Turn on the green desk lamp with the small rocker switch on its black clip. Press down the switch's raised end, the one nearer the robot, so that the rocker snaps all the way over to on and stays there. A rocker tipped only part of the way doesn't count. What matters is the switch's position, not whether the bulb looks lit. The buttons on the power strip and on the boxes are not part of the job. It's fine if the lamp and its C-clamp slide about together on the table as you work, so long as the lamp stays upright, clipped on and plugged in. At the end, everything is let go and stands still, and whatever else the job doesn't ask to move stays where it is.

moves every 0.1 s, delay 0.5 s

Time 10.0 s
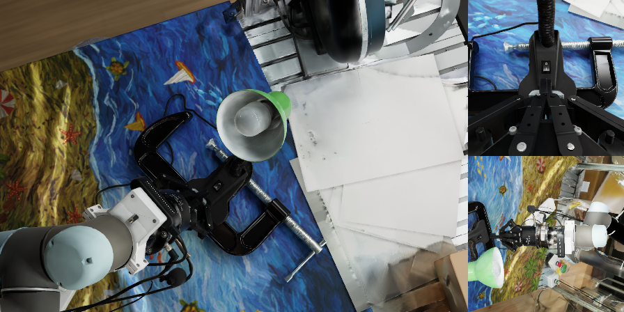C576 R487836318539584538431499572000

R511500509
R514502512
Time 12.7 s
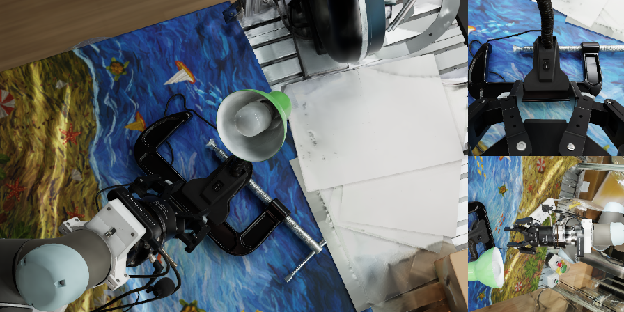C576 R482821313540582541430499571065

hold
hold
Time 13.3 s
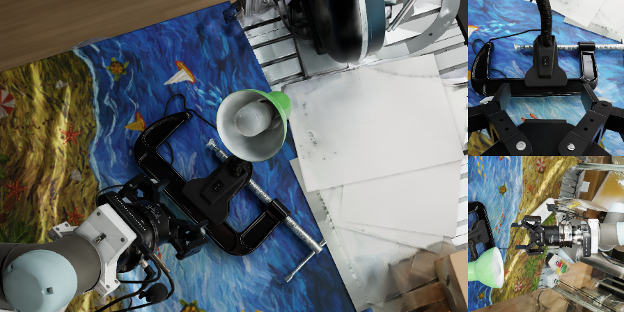C576 R481818311541582540430500571086

hold
hold
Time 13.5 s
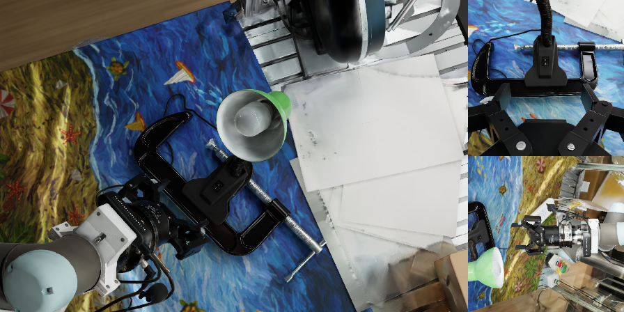C576 R481818311541582541430500571086

hold
hold
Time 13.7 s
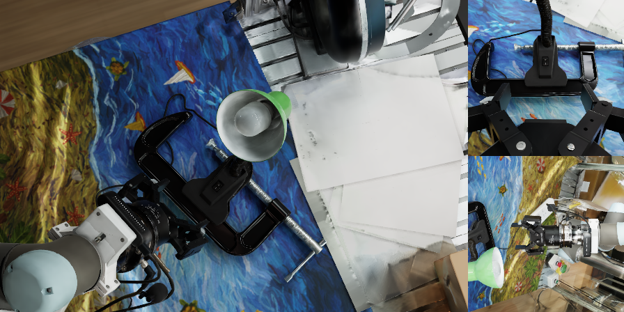C576 R481818311541582541430500571086

hold
hold
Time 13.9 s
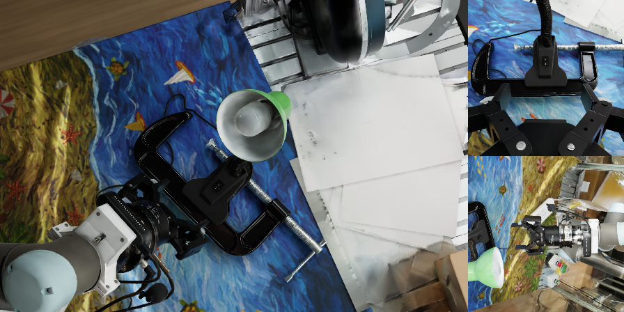C576 R481818311541582541430500571086

done
